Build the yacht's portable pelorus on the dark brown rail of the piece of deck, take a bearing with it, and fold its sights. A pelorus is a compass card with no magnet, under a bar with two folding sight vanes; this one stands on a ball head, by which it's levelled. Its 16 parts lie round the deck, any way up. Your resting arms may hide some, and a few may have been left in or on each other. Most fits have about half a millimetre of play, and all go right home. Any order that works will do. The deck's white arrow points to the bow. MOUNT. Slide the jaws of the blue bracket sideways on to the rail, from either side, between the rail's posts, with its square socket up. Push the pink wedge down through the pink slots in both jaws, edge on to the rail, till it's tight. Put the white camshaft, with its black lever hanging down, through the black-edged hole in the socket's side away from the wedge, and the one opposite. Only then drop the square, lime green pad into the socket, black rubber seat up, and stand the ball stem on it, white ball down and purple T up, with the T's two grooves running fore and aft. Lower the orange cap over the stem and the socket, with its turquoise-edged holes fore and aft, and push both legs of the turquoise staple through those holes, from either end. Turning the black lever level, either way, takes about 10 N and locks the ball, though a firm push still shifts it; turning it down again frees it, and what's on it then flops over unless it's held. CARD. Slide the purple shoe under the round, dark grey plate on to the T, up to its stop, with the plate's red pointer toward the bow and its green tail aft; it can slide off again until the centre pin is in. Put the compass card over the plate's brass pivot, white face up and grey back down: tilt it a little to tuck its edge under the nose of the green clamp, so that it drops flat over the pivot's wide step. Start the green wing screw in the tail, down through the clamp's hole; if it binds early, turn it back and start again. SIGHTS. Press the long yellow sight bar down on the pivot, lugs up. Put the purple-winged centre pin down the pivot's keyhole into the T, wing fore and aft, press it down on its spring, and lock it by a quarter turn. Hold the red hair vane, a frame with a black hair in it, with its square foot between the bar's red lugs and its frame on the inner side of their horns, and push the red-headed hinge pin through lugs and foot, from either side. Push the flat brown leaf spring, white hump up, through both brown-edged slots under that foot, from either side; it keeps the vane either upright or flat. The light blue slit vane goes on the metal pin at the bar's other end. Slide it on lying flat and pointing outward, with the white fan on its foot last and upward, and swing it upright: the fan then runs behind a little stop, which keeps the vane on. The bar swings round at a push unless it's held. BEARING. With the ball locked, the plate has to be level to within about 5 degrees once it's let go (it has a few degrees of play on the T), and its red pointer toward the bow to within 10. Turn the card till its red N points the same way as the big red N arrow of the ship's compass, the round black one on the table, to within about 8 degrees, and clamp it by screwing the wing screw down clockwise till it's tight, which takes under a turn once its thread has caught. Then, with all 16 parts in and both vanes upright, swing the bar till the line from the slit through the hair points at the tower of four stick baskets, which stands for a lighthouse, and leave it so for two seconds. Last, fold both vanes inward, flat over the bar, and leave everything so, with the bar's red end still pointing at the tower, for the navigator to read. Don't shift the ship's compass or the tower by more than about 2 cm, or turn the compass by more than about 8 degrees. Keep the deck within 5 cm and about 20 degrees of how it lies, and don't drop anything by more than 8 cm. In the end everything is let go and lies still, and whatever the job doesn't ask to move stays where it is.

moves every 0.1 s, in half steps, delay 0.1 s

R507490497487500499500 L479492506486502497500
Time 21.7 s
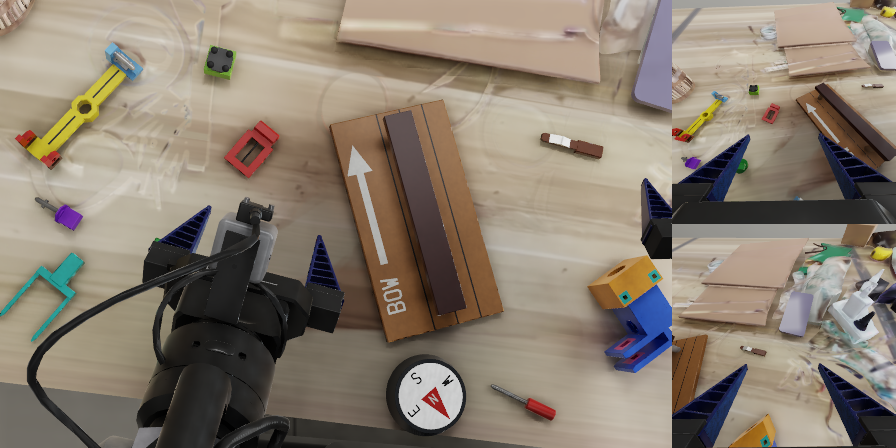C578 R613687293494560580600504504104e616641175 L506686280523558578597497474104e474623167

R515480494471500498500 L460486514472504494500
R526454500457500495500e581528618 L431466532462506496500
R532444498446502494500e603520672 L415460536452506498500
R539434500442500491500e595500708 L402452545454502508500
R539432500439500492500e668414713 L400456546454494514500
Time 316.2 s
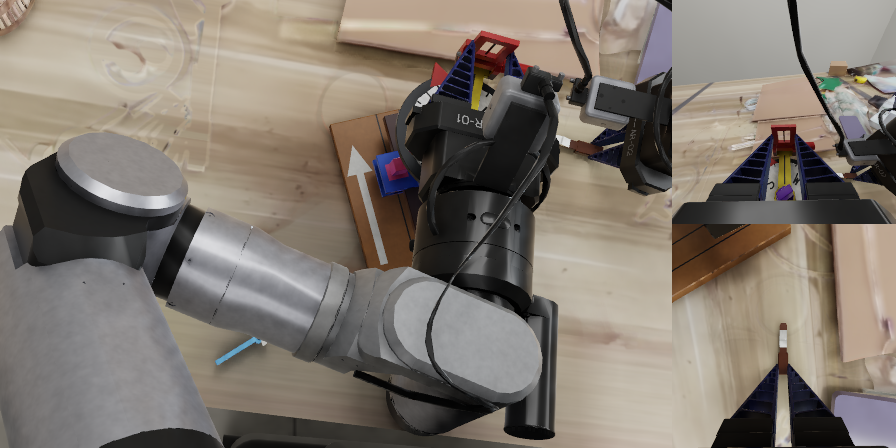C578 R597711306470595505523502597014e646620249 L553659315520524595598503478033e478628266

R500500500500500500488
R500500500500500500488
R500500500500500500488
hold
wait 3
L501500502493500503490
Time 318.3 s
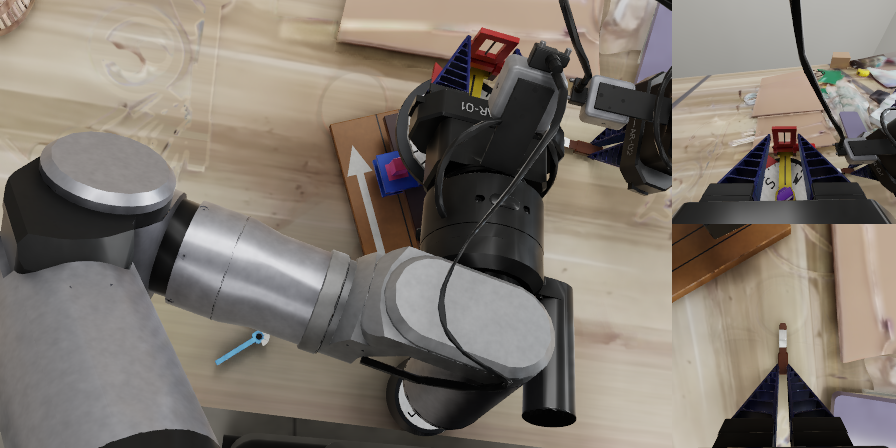C578 R597711306470595505523502597013e646620249 L553659316520531593598503478042e477628266

hold
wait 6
R499482498 L496490480
R499464498 L492478462
R500456500499524498490 L467472459503514475500
R499460498501550497490 L443470465506528450500e331446438
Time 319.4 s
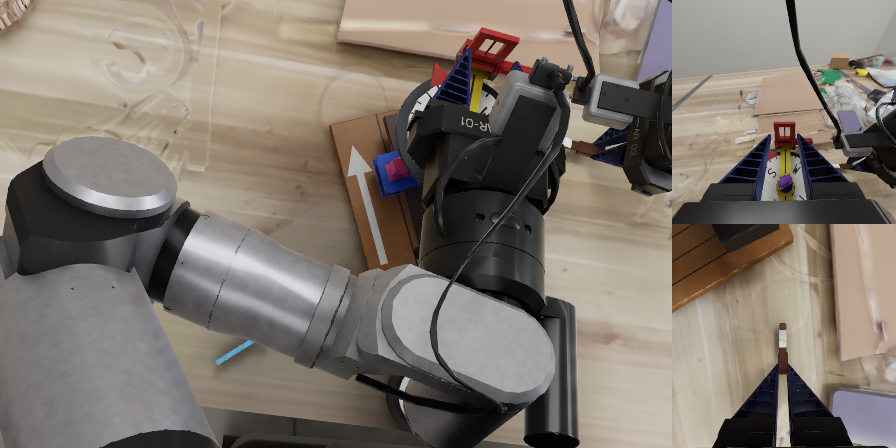C578 R597707305471595506527502596013e647619249 L551656311523530593597499476041e474627264

R494476490501560497490 L420498435501534476500e328426420
R494490485499564496490 L419520405501536504500
R490494485499566496490 L435534390502536521500
R484494487501566497490 L444548387503534535500
R487510488502544499490 L468568397511528543500
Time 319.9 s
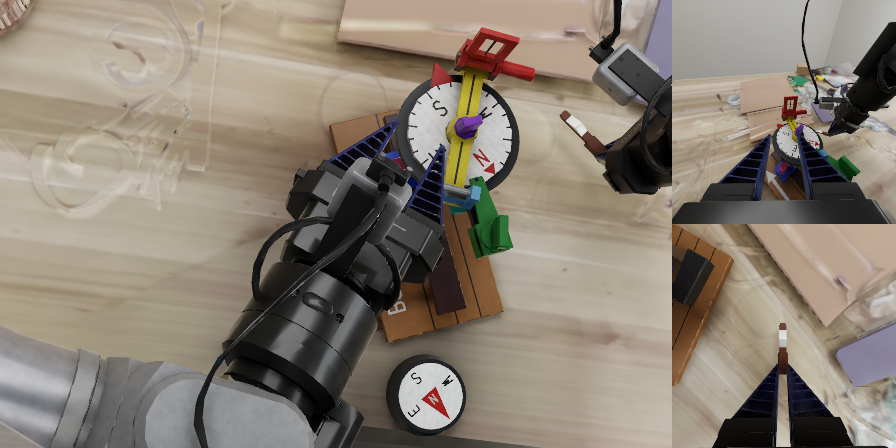C578 R596703303483596520576500565013e649621245 L535657291552524582585495447041e442611248

R491526493500524500490 L479592409515522548500e492538441
R499528496498510501490 L491596433517514543500e508562439
R499524496 L493588451517508538500
R501514497 L498564468514504529500
R499506498 L499550475511504522500
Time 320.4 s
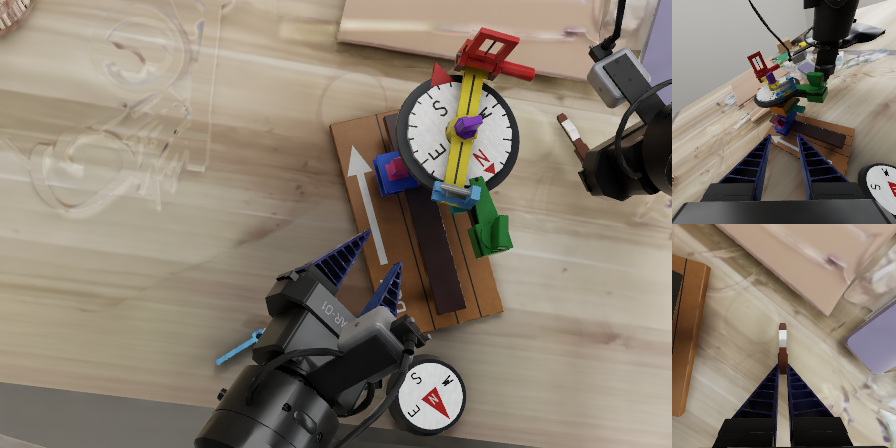C578 R595707302486596523586500551013e646625243 L532677273554534577570533437041e441618236

L498526490506502510500e504518473
L497510497e496504478
L497500503
hold
hold
